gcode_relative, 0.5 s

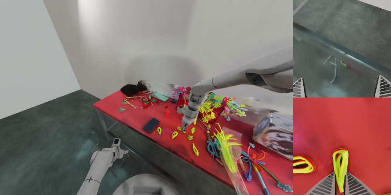R 518 -277 20, 0 1 -100, 64 -77 0, 14. L 438 245 -195, 50 3 -87, 2 -100 -2, 119. Base. Camera 46 28 646, 83 1 -55, 3 -100 3

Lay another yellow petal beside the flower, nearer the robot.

T1 G91 G1 X-0.3 Y0.2 Z25.8 A-0.4 B0.2 C-0.1 S42.9
